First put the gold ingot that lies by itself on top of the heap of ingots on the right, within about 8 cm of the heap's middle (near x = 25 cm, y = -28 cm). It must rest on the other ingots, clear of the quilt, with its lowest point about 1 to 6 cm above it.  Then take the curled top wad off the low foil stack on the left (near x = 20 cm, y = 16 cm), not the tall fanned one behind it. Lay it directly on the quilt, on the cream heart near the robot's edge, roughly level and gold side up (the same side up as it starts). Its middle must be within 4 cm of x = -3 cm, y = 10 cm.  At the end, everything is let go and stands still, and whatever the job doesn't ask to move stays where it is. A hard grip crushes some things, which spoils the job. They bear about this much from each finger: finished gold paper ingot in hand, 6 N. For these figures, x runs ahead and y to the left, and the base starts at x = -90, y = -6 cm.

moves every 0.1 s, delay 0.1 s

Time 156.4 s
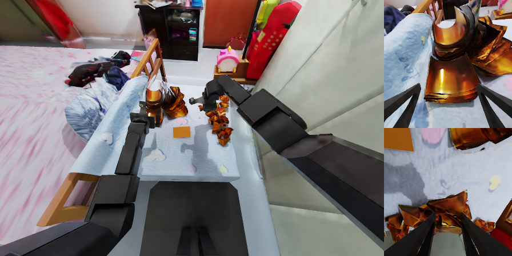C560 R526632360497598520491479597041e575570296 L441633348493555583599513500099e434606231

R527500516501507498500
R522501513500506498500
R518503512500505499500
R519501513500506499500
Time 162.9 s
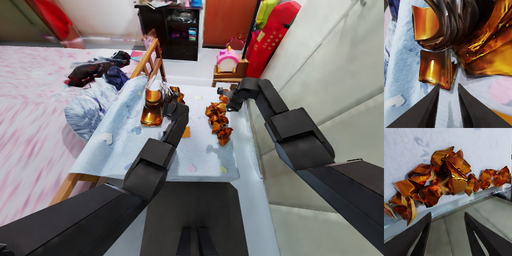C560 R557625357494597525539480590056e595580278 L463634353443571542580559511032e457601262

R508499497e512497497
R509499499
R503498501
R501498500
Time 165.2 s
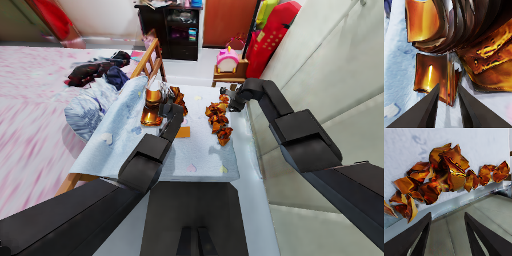C560 R559624356493596526542480589056e598580277 L456641358443570542581558512032e453598267

L497508502
L496508502
L497506501
L498504500
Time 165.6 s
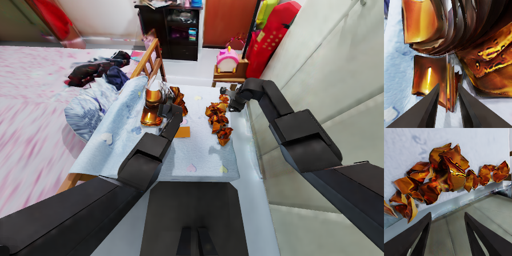C560 R559624356493596526542480589056e598580277 L455643359443570543580558511032e452598268

L499503499
L499503500
L499503499
L499502499
L500501500
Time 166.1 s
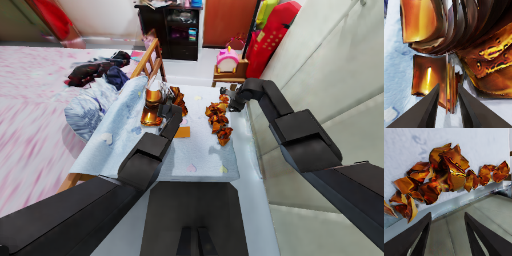C560 R559624356493596526542480589056e598580277 L454643359443570542580559511032e452597269

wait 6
L501501500500499500495
L500501500500499500495
L501501500500500500490
L502501500500500500490
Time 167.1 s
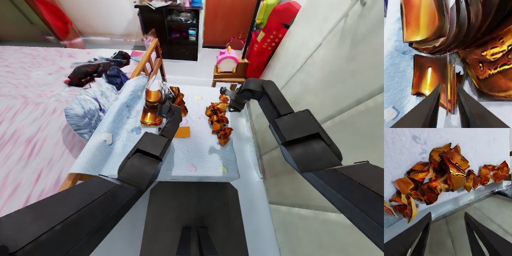C560 R559624356493596526542480589056e598580277 L454644359442570541580559512026e452597269

L501501499500500500490
L502501500500500500490
L502501500500500500492
L502501500500500500494
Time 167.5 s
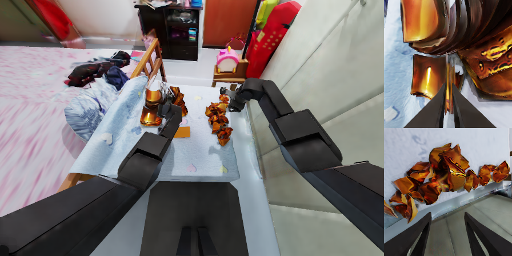C560 R559624356493596526542480589056e598580277 L454644359442570541580559512009e452597269

L501500500500500500495
L501500500500500500495
L500500500501500500495
L500500500501500500505
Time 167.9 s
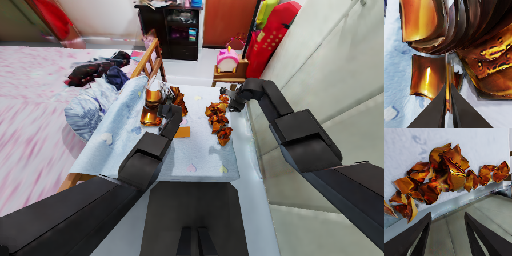C560 R559624356493596526542480589056e598580277 L454644359442570541580559512008e453597269

hold
hold
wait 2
L501487496
L502473492
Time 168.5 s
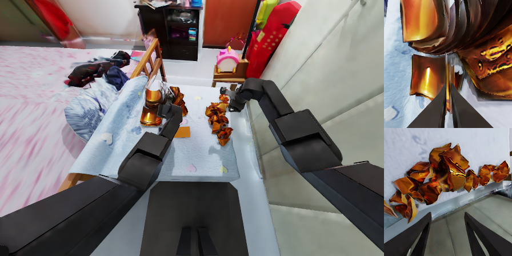C560 R559624356493596526542480589056e598580277 L454643358442571540580559512008e452598268

L504472483503502500500
L501482472503503501500
L500493468501503501500
L502496468501504501500
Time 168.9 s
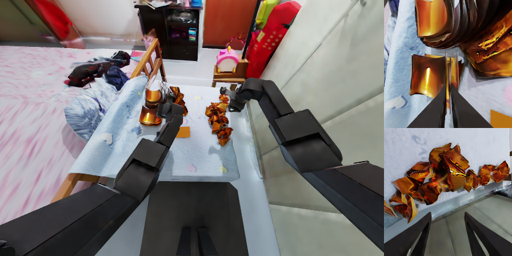C560 R559624356493596526542480589056e598580277 L457635350443571541581558511008e450601261

L504495468502504501500
L504498464502504501500
L501501474
L501500475501503501500e502509470
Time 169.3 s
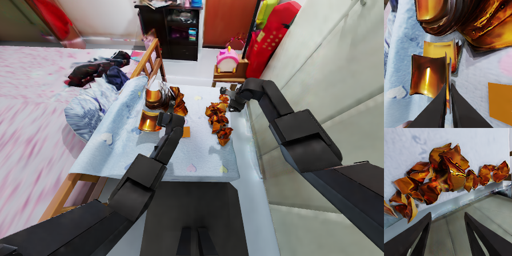C560 R559624356493596526542480589056e598580277 L460636336445571544581558507008e448606247

L503499470501503501500e504509464
L507502460500501498500
L507503472
L508499476501503499500
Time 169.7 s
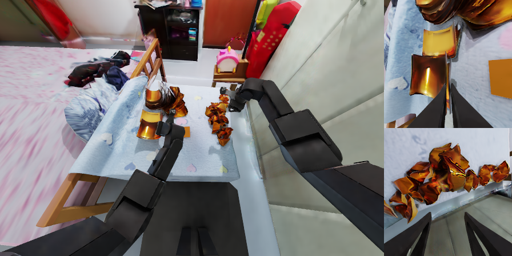C560 R559624356493596526542480589056e598580277 L461636325445571545581559505008e448608236

L507497472501504500500e505504466
L509500462501504500500e506503456
L507506468
L506502475500502499500
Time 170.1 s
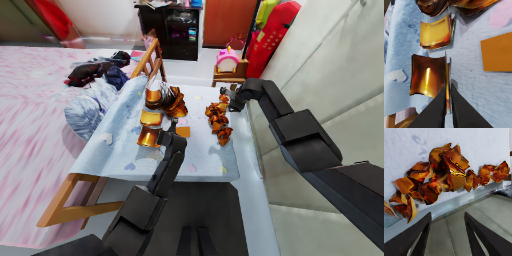C560 R559624356493596526542480589056e598580277 L463637314447571547581559502008e449609224

L507500474502504500500
L508503466501504500500
L505508471498503500500e502498469
L501507483e503498479
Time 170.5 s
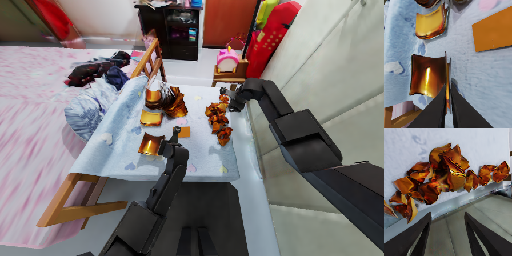C560 R559624356493596526542480589056e598580277 L467639303450571550581558499008e450608214

L499509486
L502511486
L502511488
L502511491
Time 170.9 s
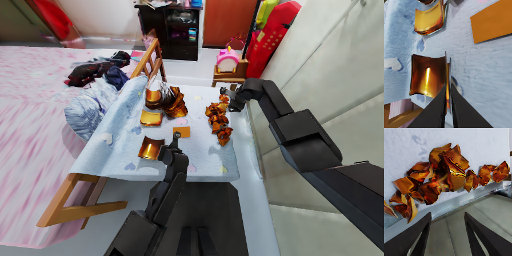C560 R559624356493596526542480589056e598580277 L467641299450570551581558500008e450608208

L502511493
L502513491
L502513491
L503513491
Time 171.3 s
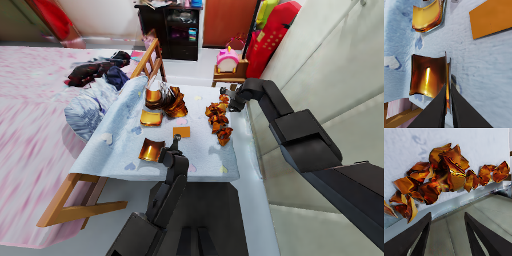C560 R559624356493596526542480589056e598580277 L467643298450570551581558501008e451608207

L503513491
L503513491e494500500
L503510493e493501502
L502507496498502501500
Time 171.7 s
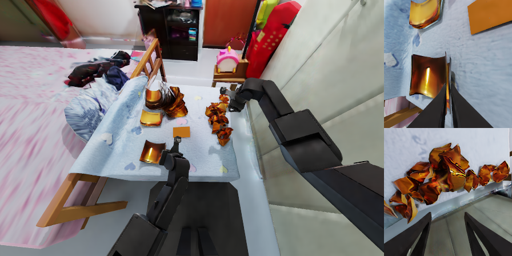C560 R559624356493596526542480589056e598580277 L469646296450570551582557501008e451607206

L496505497
L496505498
L497504498
L497504498
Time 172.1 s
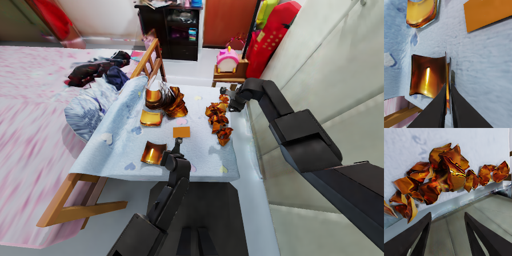C560 R559624356493596526542480589056e598580277 L469646295450570551582558500008e451607206

L498503499
L499503499
L500502499
hold
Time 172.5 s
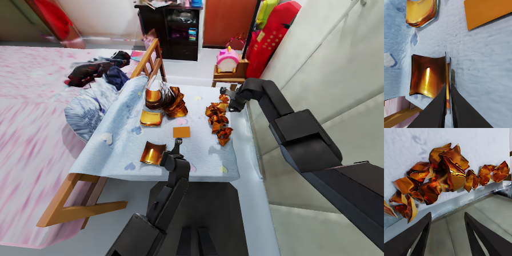C560 R559624356493596526542480589056e598580277 L468646295450570550581559499008e450607206

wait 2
L500501500500500500523
L500501500500500500523
L500500500500500500515
hold
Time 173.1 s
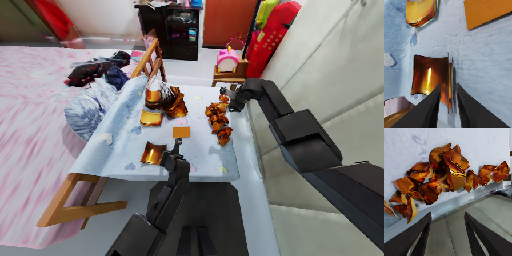C560 R559624356493596526542480589056e598580277 L468647295450570550581559499028e450607206

L507490493
L514480486
L519463492
L520454500502500498500
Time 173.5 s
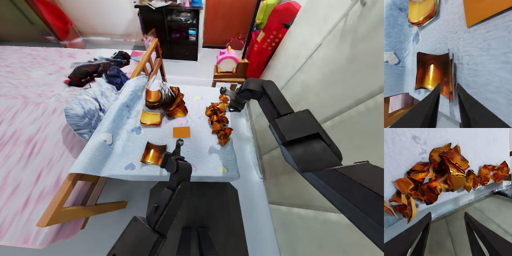C560 R559624356493596526542480589056e598580277 L470643291448570549579561497029e450607205

L518443515504500496500
L514440521504499496500
L507455522507499498500e524503509
L506477513506499497500e521501499
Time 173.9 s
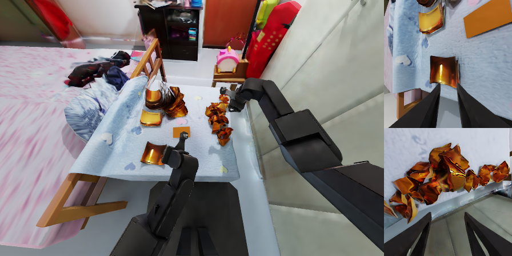C560 R559624356493596526542480589056e598580277 L475626295449570549580560496029e454608207

L500496498500496497500
L497498497
L497497499
L498498499
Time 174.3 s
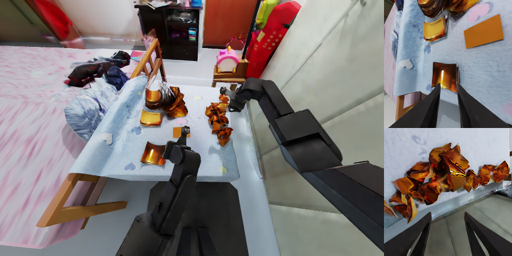C560 R559624356493596526542480589056e598580277 L477623297450571551581559498029e458608208

L499498499
hold
hold
hold
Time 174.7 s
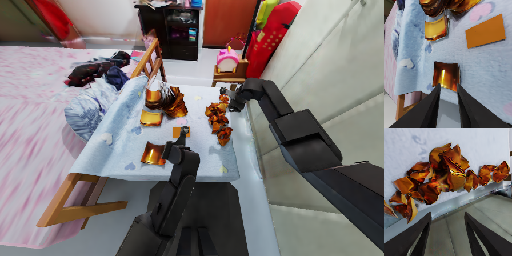C560 R559624356493596526542480589056e598580277 L476622296450570551581559499029e458608207

hold
hold
hold
hold
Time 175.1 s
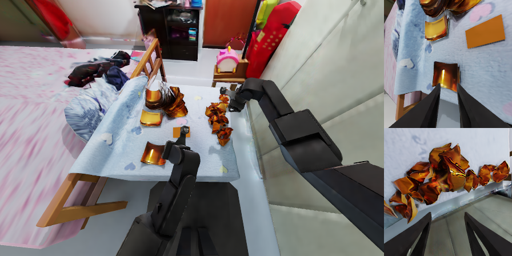C560 R559624356493596526542480589056e598580277 L476622296450570551581558499029e458608207

hold
hold
hold
hold
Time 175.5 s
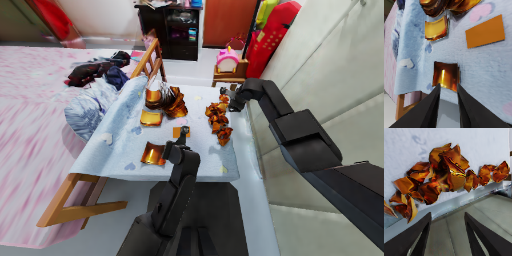C560 R559624356493596526542480589056e598580277 L476622296450570550581558499029e458608207

hold
hold
hold
hold
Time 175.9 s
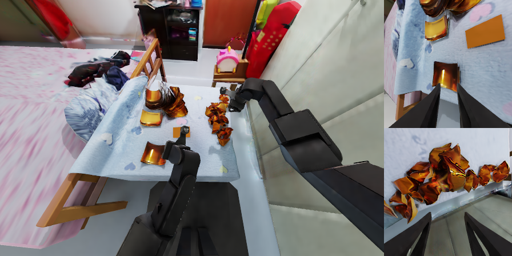C560 R559624356493596526542480589056e598580277 L476622296450570550581558499029e458608207

hold
hold
hold
hold
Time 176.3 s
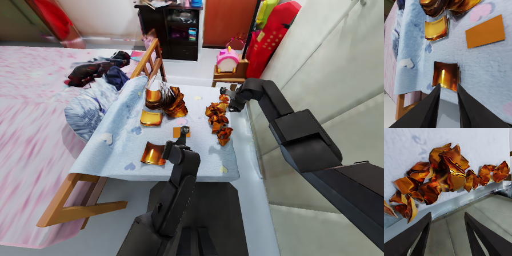C560 R559624356493596526542480589056e598580277 L476622296450570550581558499029e458608207

done
